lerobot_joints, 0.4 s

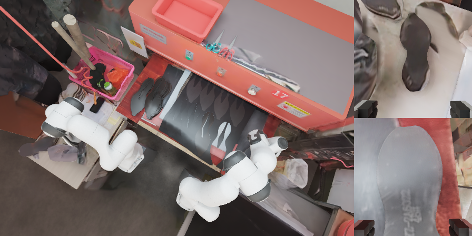R joints -17 29 -12 -123 11 150 16, 497 -533 270, 0 0 -100, -14 -99 0, 78. L joints 83 46 12 -132 4 192 14, -65 775 144, -14 24 -96, 88 47 -1, 78. Camera 125 -51 1540, 20 11 -97, 50 -87 0
{"right_j1.pos": -16.6, "right_j2.pos": 28.9, "right_j3.pos": -11.6, "right_j4.pos": -122.6, "right_j5.pos": 11.3, "right_j6.pos": 150.3, "right_j7.pos": 16.3, "right_grip.pos": 100, "left_j1.pos": 83.1, "left_j2.pos": 46.1, "left_j3.pos": 12.1, "left_j4.pos": -132.2, "left_j5.pos": 3.7, "left_j6.pos": 191.6, "left_j7.pos": 14.0, "left_grip.pos": 100}

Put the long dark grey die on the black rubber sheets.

{"right_j1.pos": -16.6, "right_j2.pos": 28.9, "right_j3.pos": -11.6, "right_j4.pos": -122.6, "right_j5.pos": 11.3, "right_j6.pos": 150.3, "right_j7.pos": 16.3, "right_grip.pos": 100, "left_j1.pos": 83.8, "left_j2.pos": 47.7, "left_j3.pos": 11.3, "left_j4.pos": -131.2, "left_j5.pos": 3.1, "left_j6.pos": 192.4, "left_j7.pos": 13.5, "left_grip.pos": 100}
